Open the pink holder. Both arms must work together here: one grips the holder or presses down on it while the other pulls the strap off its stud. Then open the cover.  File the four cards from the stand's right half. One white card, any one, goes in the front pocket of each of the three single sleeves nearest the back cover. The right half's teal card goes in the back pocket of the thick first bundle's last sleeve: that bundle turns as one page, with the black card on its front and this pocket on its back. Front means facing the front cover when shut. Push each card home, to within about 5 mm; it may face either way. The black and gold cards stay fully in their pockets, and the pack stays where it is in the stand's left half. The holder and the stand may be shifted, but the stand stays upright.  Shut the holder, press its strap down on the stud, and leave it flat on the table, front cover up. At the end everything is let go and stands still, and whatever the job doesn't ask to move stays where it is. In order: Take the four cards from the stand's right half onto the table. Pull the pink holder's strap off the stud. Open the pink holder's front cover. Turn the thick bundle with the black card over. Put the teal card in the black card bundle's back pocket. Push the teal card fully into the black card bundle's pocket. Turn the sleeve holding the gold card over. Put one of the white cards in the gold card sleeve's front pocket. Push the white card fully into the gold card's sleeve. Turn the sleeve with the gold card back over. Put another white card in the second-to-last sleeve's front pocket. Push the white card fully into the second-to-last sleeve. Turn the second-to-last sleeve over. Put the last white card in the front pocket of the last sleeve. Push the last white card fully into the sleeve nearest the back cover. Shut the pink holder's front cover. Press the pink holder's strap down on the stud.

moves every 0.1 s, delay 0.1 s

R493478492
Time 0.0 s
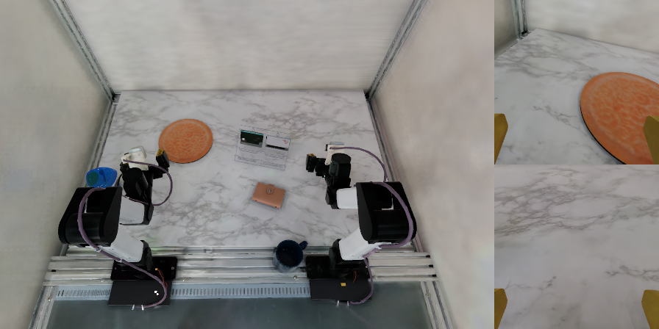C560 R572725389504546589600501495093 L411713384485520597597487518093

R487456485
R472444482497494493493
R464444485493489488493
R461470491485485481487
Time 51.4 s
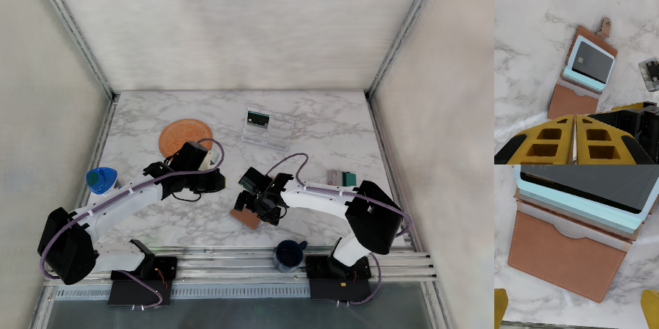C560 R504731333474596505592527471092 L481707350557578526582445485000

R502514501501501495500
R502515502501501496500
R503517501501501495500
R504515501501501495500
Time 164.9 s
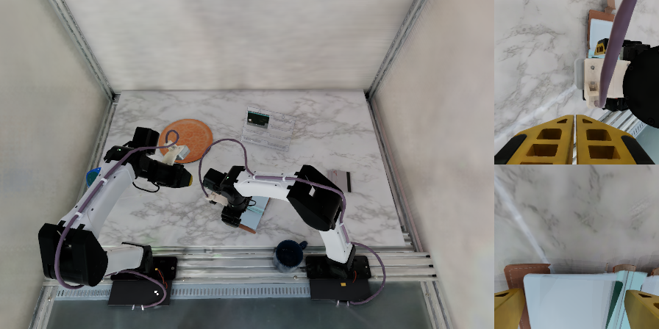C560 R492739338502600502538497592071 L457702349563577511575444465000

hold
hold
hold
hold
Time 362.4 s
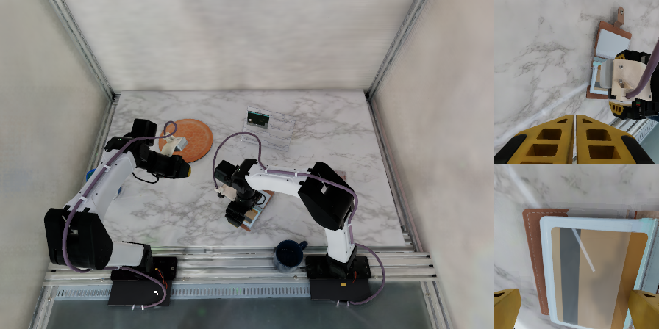C560 R496736335494599488554514583074 L455702356562577512576444467000

hold
R502491505
R504482508
R516470519
R525461529501498501500
R551472536503494500500
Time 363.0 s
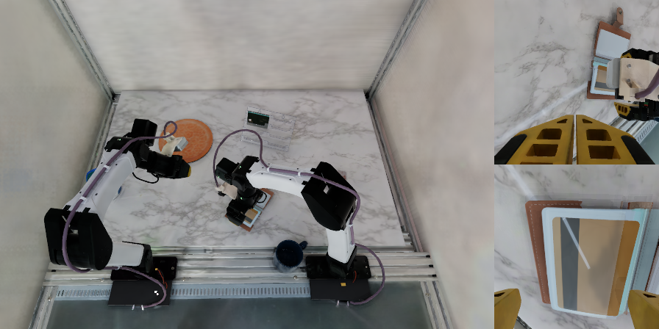C560 R498732336494599487554514583074 L455702356562577512576444467000

R572487534503490498500
R587502527503485496507
R593512523503482494507
R592514524504480495506
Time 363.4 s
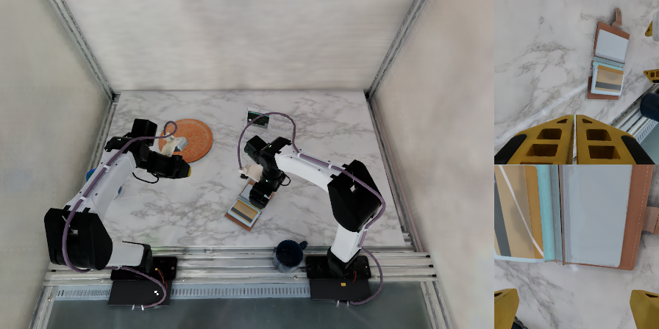C560 R518726347491599490552513584078 L455702356562577512576444467000

R590513527505479495500
R589512530506478496505
R588512531507477496500
R588513531508477496505
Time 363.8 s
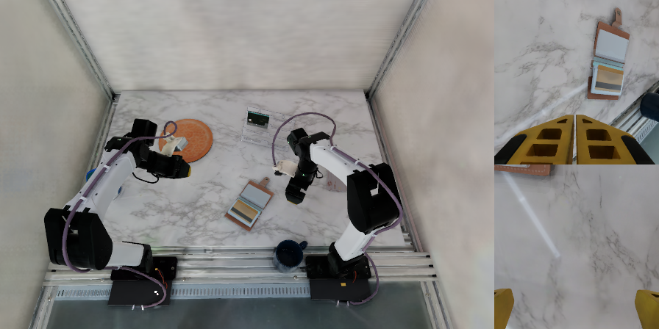C560 R547728354495599490543511589085 L455702356562577512576444467000

R588513531508476496500
R588513532507476496505
R589515532506476496500
R572523529504478495500
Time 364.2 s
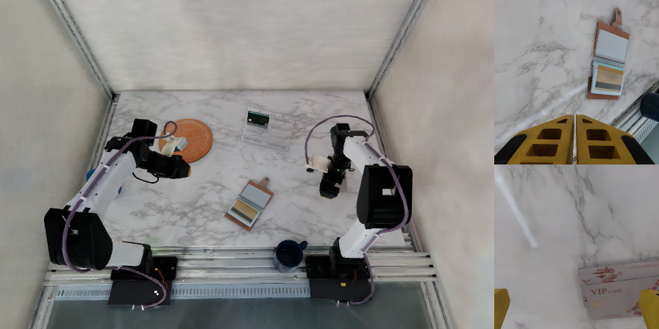C560 R574730362496600496532505595090 L455702356562577512576444467000

R557529527504481496500
R533525519503485496500
R519517516502489497500
R513510513503493497500
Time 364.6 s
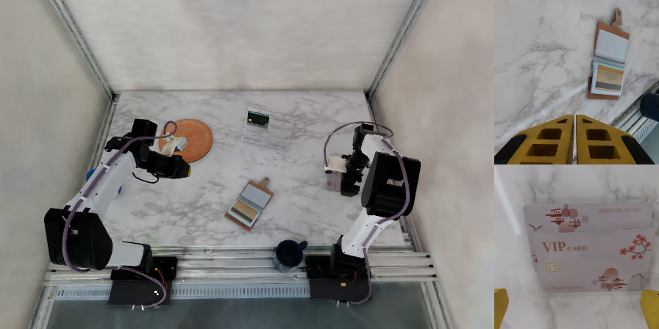C560 R589735366497600498519503598091 L455702356562577512576444467000

R512508510502496497500
R511508509501498497500
R511508508500499497500
R510508506
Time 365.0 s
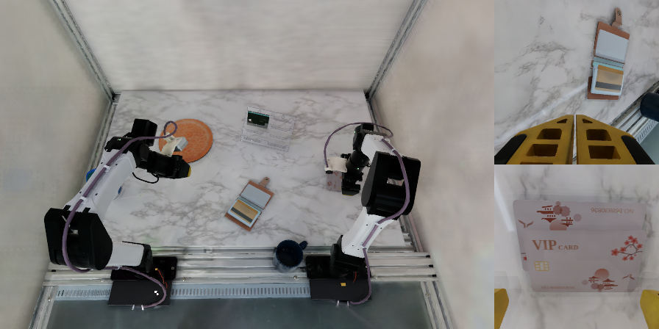C560 R589736368498600499515501599091 L455702356562577512576444467000

R507505504
R504502502
hold
hold
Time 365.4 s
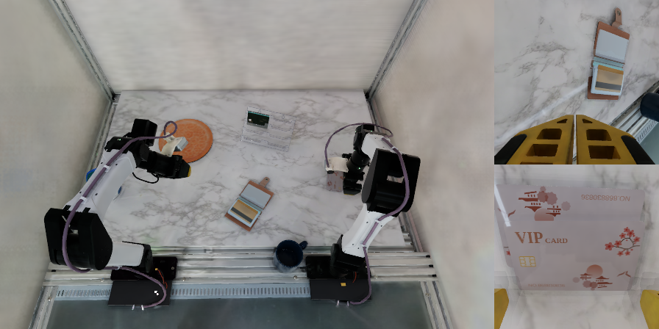C560 R592738369500600499514501599091 L455702356562577512576444467000

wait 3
R500502499
R500504498
R501506498
R501507498
R500508497
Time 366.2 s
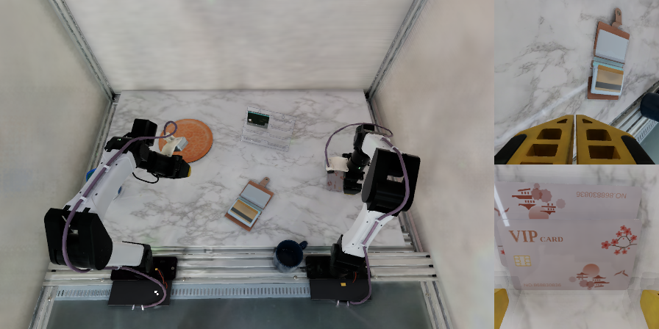C560 R592738370500600500514500599091 L455702356562577512576444467000

R499509496
R498507495
R498507494
R498506493
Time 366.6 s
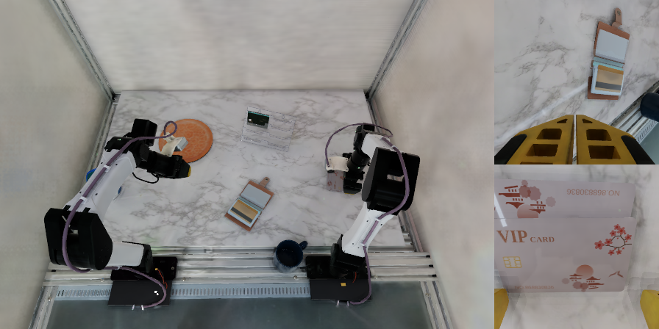C560 R593739371501600501514499599091 L455702356562577512576444467000

R498506492
R498506492
R497506492
R498506492
R498504493
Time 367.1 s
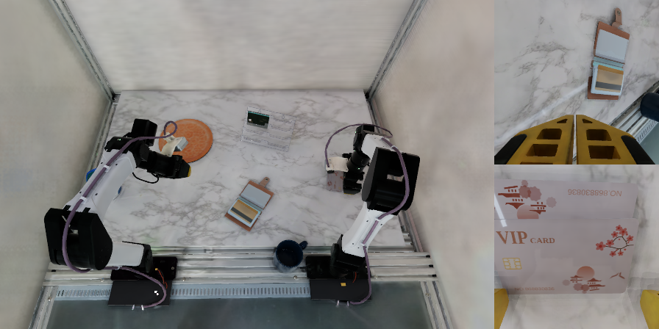C560 R592739370501600501514499599091 L455702356562577512576444467000

R499502496
R499502496
R499502496
R499500496
R498499495
R498497495
R498496494
R498496494
R498496494
R498496494
R498496494
R498496494
R498496494
R498496494
R498496494
R498496494
R498496494
R498495494
R498493494
R498493494
R498493494
R498493494
R498493494
R498493494
R498493494
R498493494
R498494494
R499494495
R500493498
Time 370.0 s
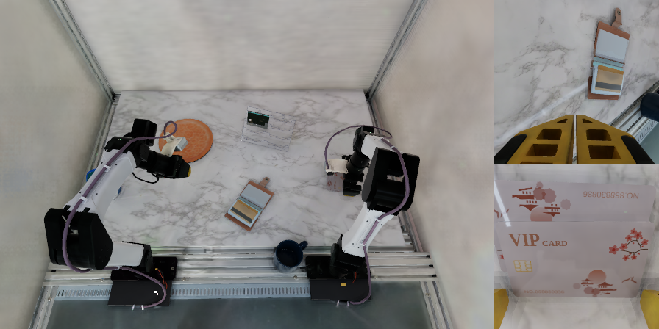C560 R592740368500600498514501599091 L455702356562577512576444467000

R500494501
R501496503
R501498503
R501499504
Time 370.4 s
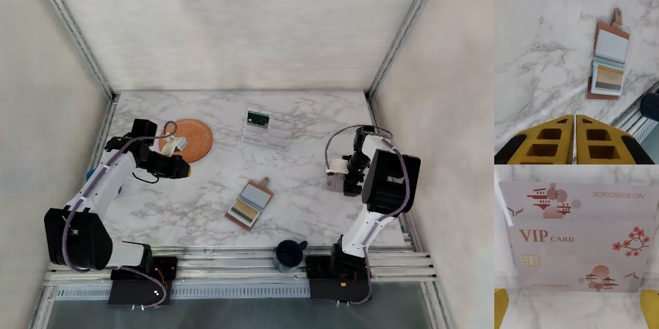C560 R592738367500600498514502599091 L455702356562577512576444467000

R501499504
R501499504
R501499504
R501499503
R501499503
R501499503
R501499503
R501499503
R501499503
R500500503
R500500502
hold
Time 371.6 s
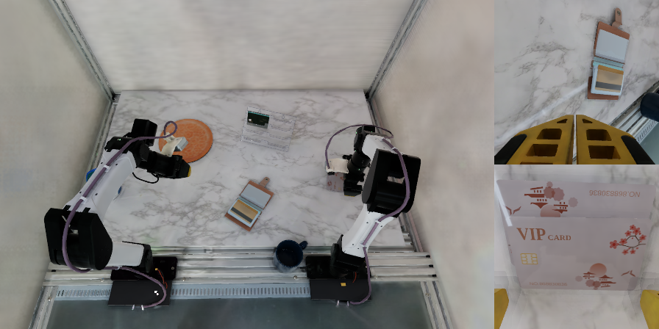C560 R592738368500600499514501599091 L455702356562577512576444467000

hold
R500502501
R500503501
R500504501
R500505500
R500506500
R499507500500501500500
R499508500
R499509499
R499509498
R499509498
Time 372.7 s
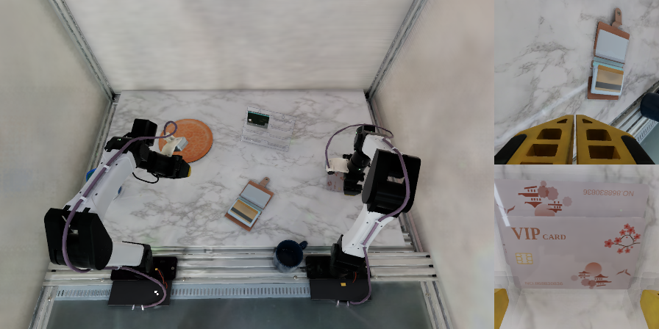C560 R592738369500600500514500599091 L455702356562577512576444467000

R498509497
R498509496
R498509496
R498509496
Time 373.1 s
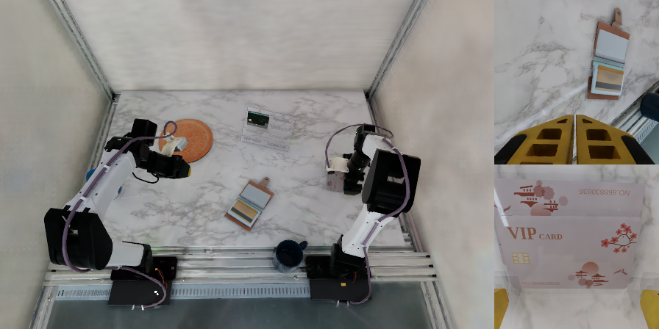C560 R592738369501600501514499599091 L455702356562577512576444467000

R498509495
R498507496
R498505497
R499503498
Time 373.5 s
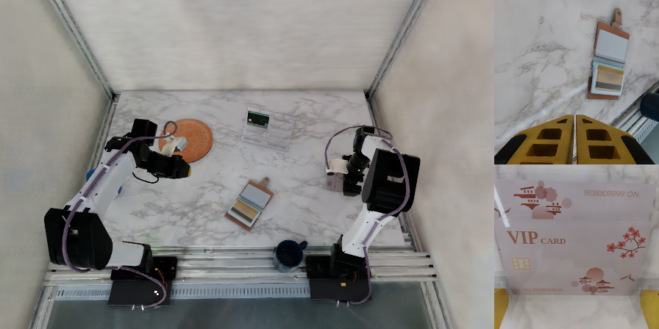C560 R592740368500600500515500599091 L455702356562577512576444467000

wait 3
R499500499
R499500499500500500495
R499500499500501500495
R500500499500501500495
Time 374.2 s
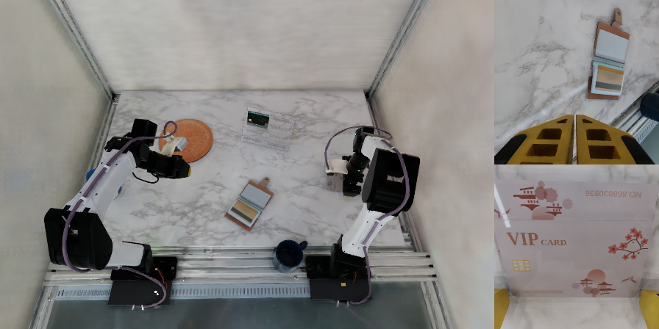C560 R592740368500600500515500599088 L455702356562577512576444467000

R499500498499500501495
R499500498499500501495
R499500498
R499500498
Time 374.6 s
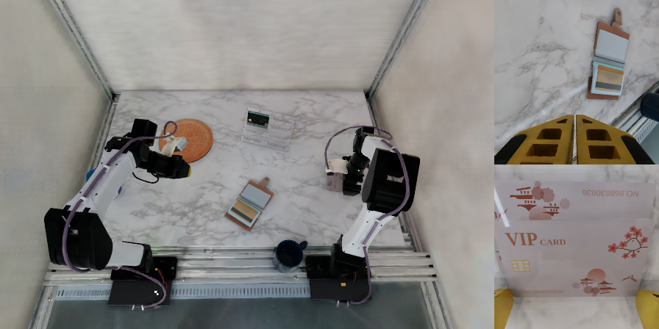C560 R592740368501600500516500599085 L455702356562577512576444467000

R499500498
R499500498499500500508
R499500498
R499500498
R499500498
R499500498
R499500498
R500500498
R500500498
R500500498
R500500498
R500500498
R500500498
hold
R500497498
R500495498
R500489498
R500484498
R499475498
R500466501
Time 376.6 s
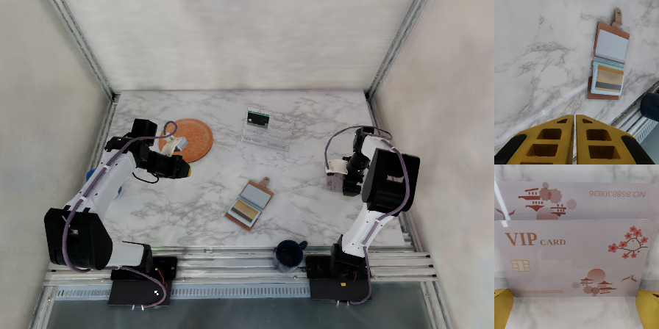C560 R592740367500600497516503599085 L455702356562577512576444467000

R502468507504499499500
R504472512507499498500
R504478512507499498500
R504481513507499498500
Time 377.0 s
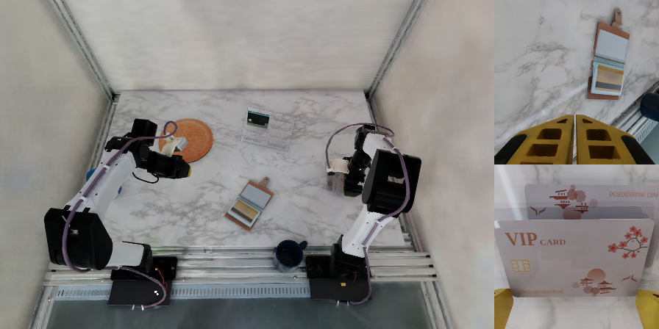C560 R591736365499600493516507598085 L455702356562577512576444467000

R504481514508499498500
R504481516508499498500
R504483514508499498500
R503489510505499499500
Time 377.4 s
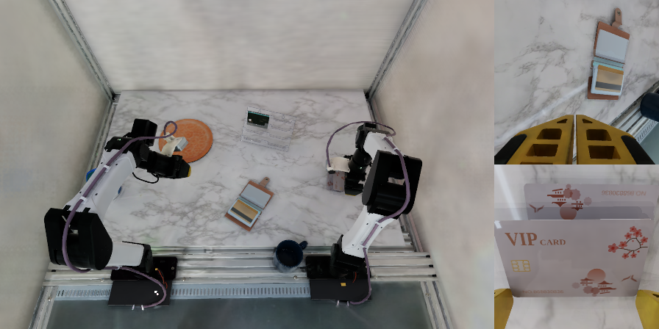C560 R591733366499600496516504599085 L455702356562577512576444467000

R501496504
hold
hold
hold
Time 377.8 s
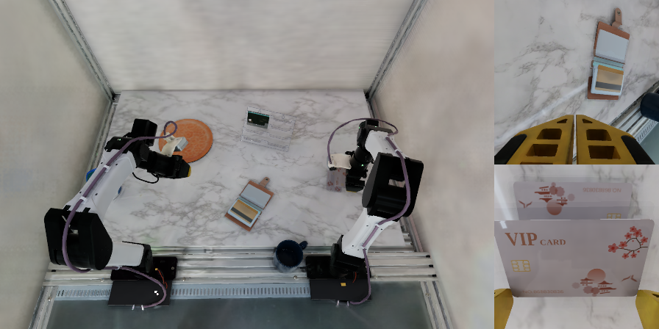C560 R592731368500600499516501599085 L455702356562577512576444467000

hold
hold
hold
hold
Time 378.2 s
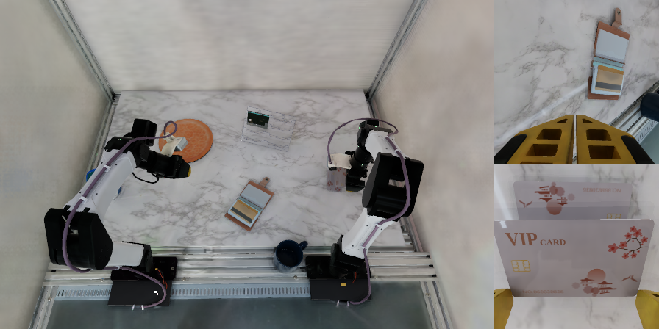C560 R592731368500600499516500599085 L455702356562577512576444467000

R500502500
R500502500
R500502499
R500502499
R499502499
R500502499
R499502499
R499502499
R500502499
R480490498499504500500 L514509490497489498500
R460478496499507500500 L527517479494478495500
R446478491498518499500 L538524470492469493500
R441479486499529498500 L539518477494462492500
R446483481499539497500 L539515489496456490500
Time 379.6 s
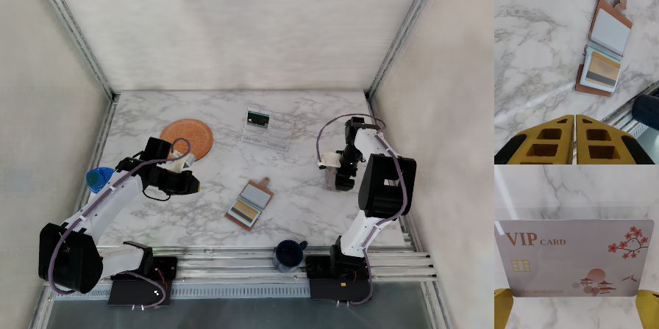C560 R580729367500600496520504598085 L464711344562578513578440483000

R450489477498544497500 L539515494495452490500
R451495474496546497500 L539515496495449489500
R452497472495546497500 L539513498496447487500
R451497472495547497500 L538512500497446486500
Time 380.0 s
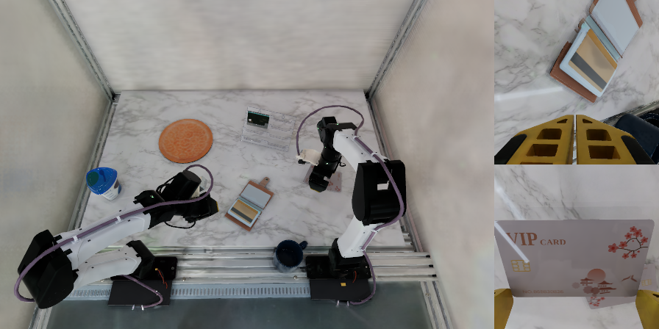C560 R563726363501600494552505586085 L477720331557578524578439514000

R451497472495547497500 L537514500497445486500
R450497473496547497500 L529521508499451487500
R450497474496547497500 L522525515501459487500
R450497477496548497500 L515521525504470487500
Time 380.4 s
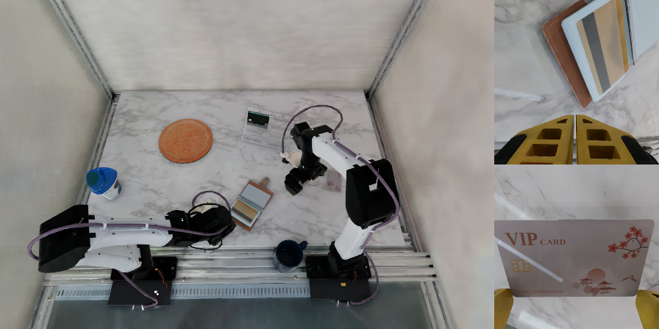C560 R546726356501599489580506560085 L489731324547580538565440546000

R449497479496548497500 L511519526506480489500
R448498482496548497500 L509507520506488491500
R447499482495547497500 L508497516506492493500
R447499481495547497500 L505491513506494494500
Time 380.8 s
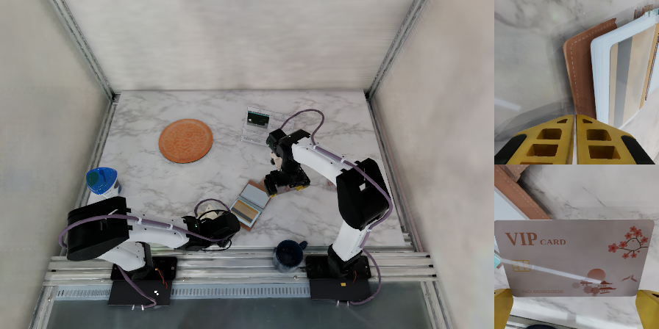C560 R530725350498599486597505524085 L491739327544578545553437556000

R447499482495547497500 L502493512506495496500
R447499482495547497500 L500495511505496498500
R447499482495546497500 L498496510505496499500
R449502484493544498500 L497498508504496500500
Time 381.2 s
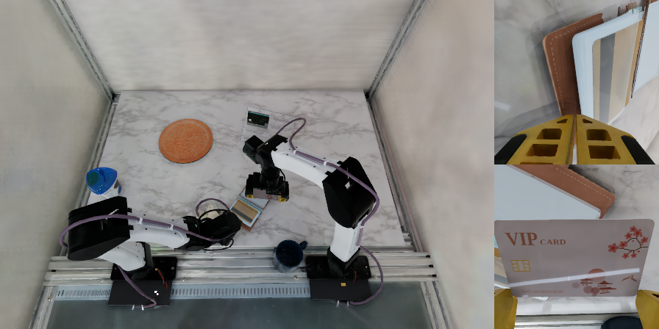C560 R513725344495598482599502485085 L493738329546575548549433556000

R450505485492542500500 L496500506503497500500
R464512491487532504500 L497501503
R476517496484522508500 L498502501
R484513501488513508500
